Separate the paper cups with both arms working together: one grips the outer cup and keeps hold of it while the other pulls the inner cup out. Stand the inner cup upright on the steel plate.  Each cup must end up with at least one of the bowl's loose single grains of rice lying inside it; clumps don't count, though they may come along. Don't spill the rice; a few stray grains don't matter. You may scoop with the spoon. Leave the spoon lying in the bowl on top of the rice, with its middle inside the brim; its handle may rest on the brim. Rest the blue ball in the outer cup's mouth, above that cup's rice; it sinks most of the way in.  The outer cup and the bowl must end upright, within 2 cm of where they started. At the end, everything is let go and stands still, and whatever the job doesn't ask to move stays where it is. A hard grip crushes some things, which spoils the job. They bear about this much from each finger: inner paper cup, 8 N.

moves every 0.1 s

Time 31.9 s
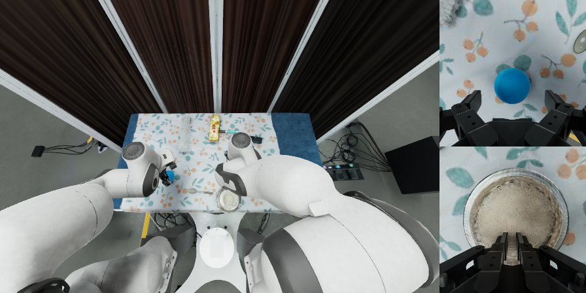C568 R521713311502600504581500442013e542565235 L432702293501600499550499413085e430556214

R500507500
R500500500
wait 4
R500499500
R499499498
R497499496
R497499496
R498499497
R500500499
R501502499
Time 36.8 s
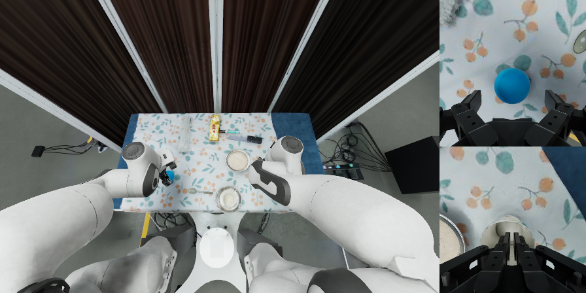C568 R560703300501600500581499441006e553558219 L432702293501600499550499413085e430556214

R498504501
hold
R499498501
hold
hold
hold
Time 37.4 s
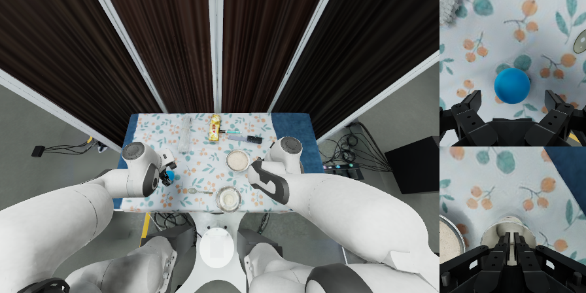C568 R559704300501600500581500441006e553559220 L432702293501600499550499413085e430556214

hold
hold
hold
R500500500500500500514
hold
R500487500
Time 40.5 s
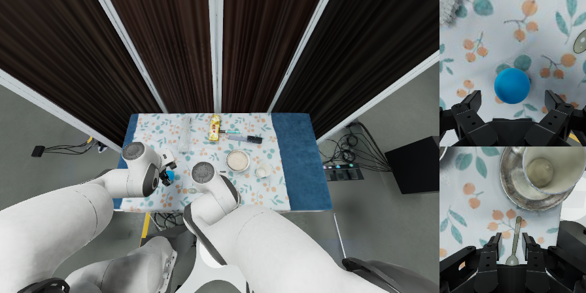C568 R488701276500600500501500400028e539558212 L432702293501600499550499413085e430556214

R485506496500507499500
R480506494500506499500
R486505497500504500500
R493506500500503500500
R495508500
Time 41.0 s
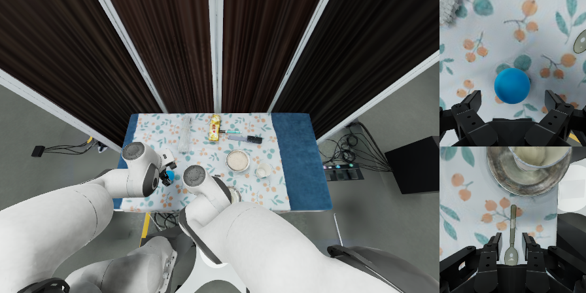C568 R481703274500600499492499400028e537559215 L432702293501600499550499413085e430556214

R494509499501502500500
R495508500
R496507499
R496508500500502500500
R495507500
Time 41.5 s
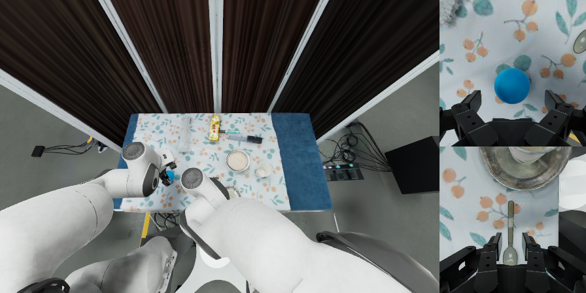C568 R480706273500600500490500401028e535560218 L432702293501600499550499413085e430556214

R497504501
R498502501
hold
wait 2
R500509501
R501516502
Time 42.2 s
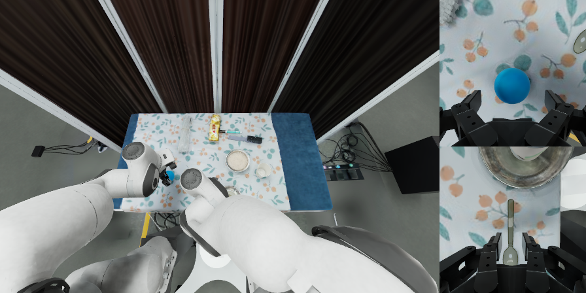C568 R479708273500600500489500401028e534560220 L432702293501600499550499413085e430556214

R501516502
R500511503
R499508501
R499509500
R500509501
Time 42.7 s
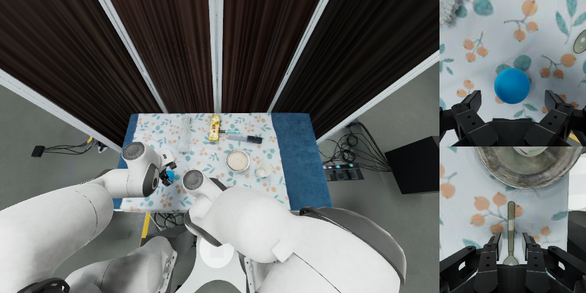C568 R479715274500600500489500401028e532563227 L432702293501600499550499413085e430556214

R500505502
R499505501
R499507500
R499507500
R500504501500500500472
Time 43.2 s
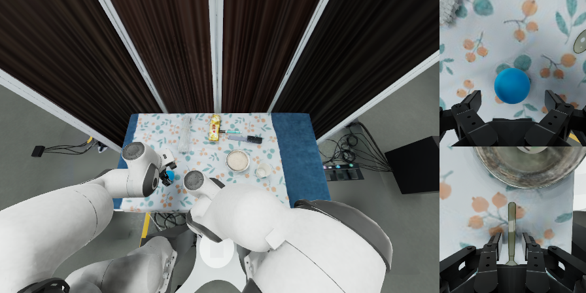C568 R479718274500600500489500401028e531565230 L432702293501600499550499413085e430556214

R500500501500500500472
R500499500500500500475
R500500500500500500484
R500500500500500500492
R500500500500500500492
R500491500500500500492
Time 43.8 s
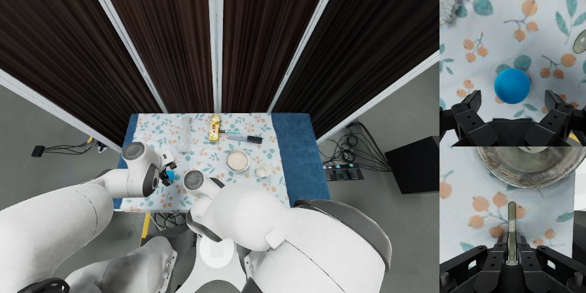C568 R479718274500600500489500401008e531564228 L432702293501600499550499413085e430556214

R501482500
R504471502
R508468503
R512470507499500499492
R514472509499500498492
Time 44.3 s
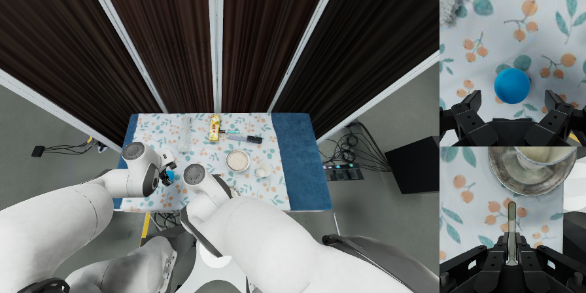C568 R483703277501600500489500401008e537559217 L432702293501600499550499413085e430556214

R516475511500500498492
R518476513500500498492
R522482515
R523485517499500498492
R525492518
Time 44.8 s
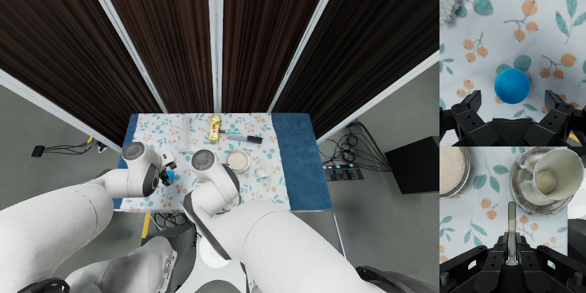C568 R493693285505600499489500401008e541557210 L432702293501600499550499413085e430556214

R525496519500499498492
R527501520500499498492
R526504520500500497492
R525505520
R525506520500500498492
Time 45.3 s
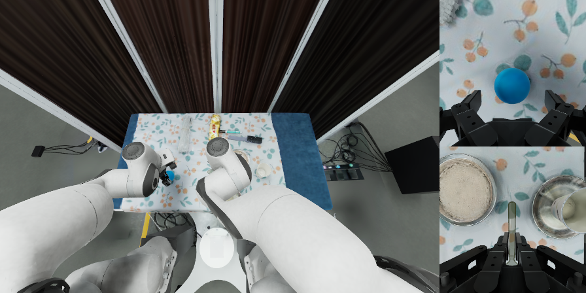C568 R507694294509600499489500401008e543557214 L432702293501600499550499413085e430556214

R526506520500500498492
R525507521
R525508520500499498492
R525508520
R525508520500500498492
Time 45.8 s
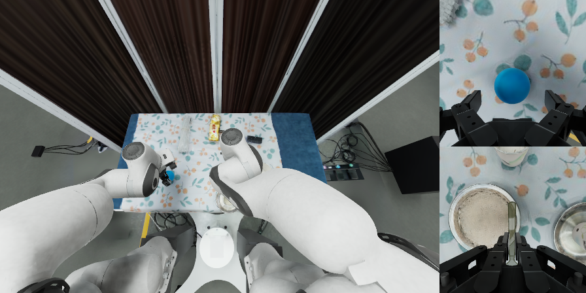C568 R521697304512599499489500401008e545559221 L432702293501600499550499413085e430556214

R525507521500500498492
R525509520
R521510517499500498492
R513508512
R507510508
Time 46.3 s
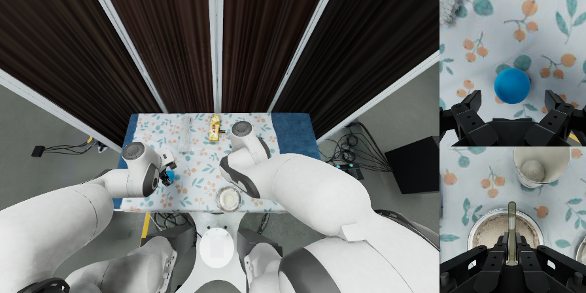C568 R532701312515599498489499401008e546562229 L432702293501600499550499413085e430556214

R506511505
R507513505
R506511506
R503507505501499499492
R502507503
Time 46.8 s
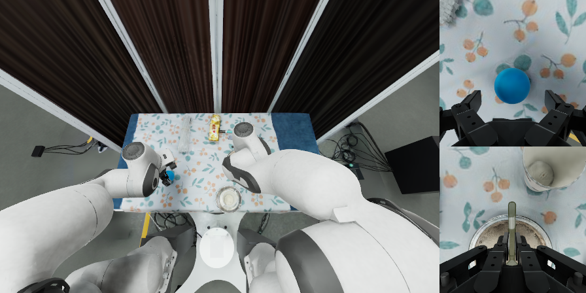C568 R534706314515599498490500401008e546564234 L432702293501600499550499413085e430556214

R501508501
R500509501
R500508502
R500505502
R500502501
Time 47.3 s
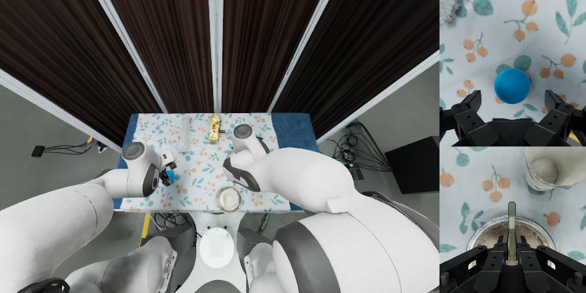C568 R535710314515599498490500401008e546565236 L432702293501600499550499413085e430556215

hold
hold
hold
R500500501500500500514 L499509500
R500500500500500500511 L499517501
R500488500500500500511 L499524501
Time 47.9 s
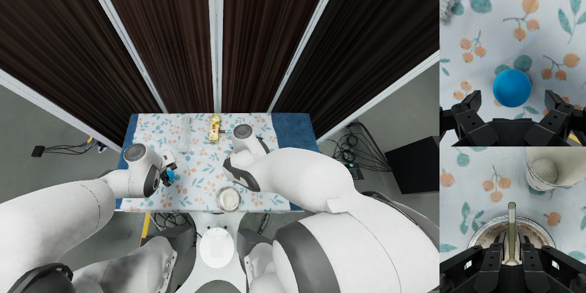C568 R535709315516599499490500401018e546565235 L432707293501600499550499413085e429557219

R500476500 L499523502
R504466498 L499517502
R507467496 L500513502501500501500
R515479493 L500506501501500501460
R518488493 L500502500500500501460
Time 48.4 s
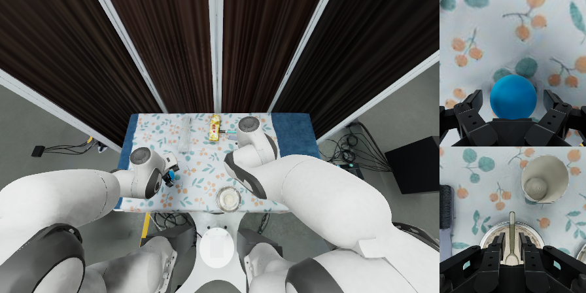C568 R539695314516599499490500401020e548560225 L432713294500600500550500413076e427559229

R518493493 L499500499500500500460
R509495497 L499500500500500500460
R506497497 L499499500500500500460
R507500496 L499500500500500500460
R510499496 L500500500500500500460
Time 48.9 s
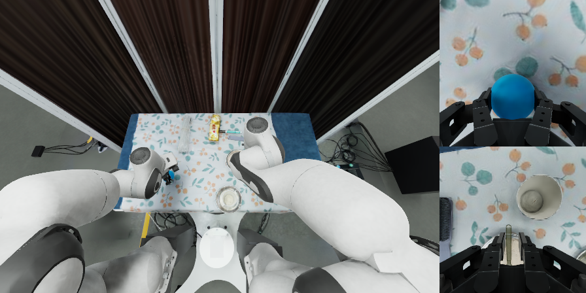C568 R545694312516599498490500401020e549559222 L432713294500600500550500413050e427559228

R509498497 L500500499500500500460
R506499497 L500500499500500500460
R506499497
R507499497
R507498497
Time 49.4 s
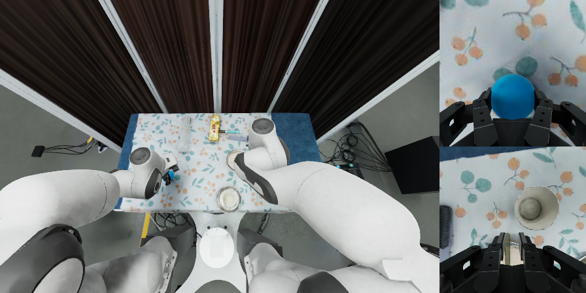C568 R549693310516599498490500401020e550559220 L432713294500600500550500413050e427559228

R503499498
hold
hold
hold
R513499496 L501489501
R526497492 L503479501
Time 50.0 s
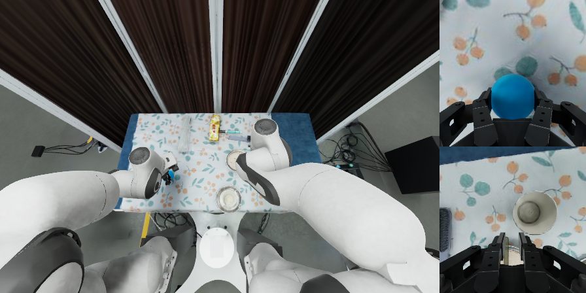C568 R552693309516599498490500401020e551558219 L432711294500600500550500413050e428558226

R535496490 L512472500
R532497490 L521475499
R530498491 L530485501500500499490
R532497491 L533492502
R532496491 L534496502500499498490
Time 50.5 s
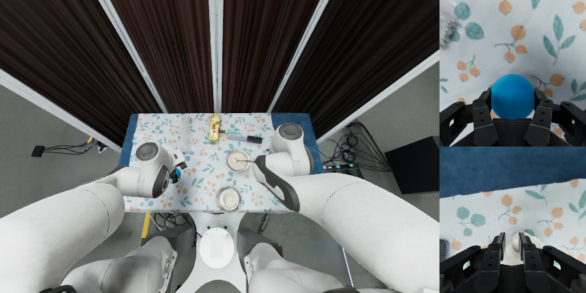C568 R570691304515599498489500401020e554557214 L445702294501600501550500413050e433556215

R531497490 L534496502
R531498490 L534495503
R532498491 L535496503
R532497491 L535496503500500499490
R531497491 L533496503
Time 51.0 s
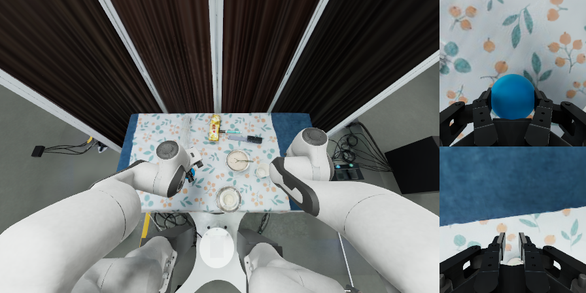C568 R586690299515599498489500401020e556556210 L463699295503600501550500413050e435556215

R532497490 L533496503501500499490
R532497491 L534496503
R532497491 L534496503
R531497491 L534496503500499499490
R531497491 L534496503
